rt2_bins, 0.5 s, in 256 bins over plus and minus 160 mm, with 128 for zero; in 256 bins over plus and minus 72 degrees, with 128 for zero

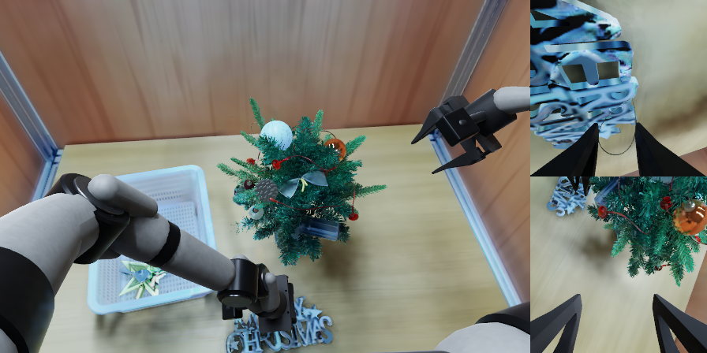R 434 -305 382, 3 54 -84, 82 46 33, 57. L 308 -80 46, 27 -38 -88, 96 5 27, 29. Camera -17 -12 882, 63 -3 -78, -3 -100 1

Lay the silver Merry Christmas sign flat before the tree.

0 128 128 128 128 128 128 87 130 128 120 128 131 124 125
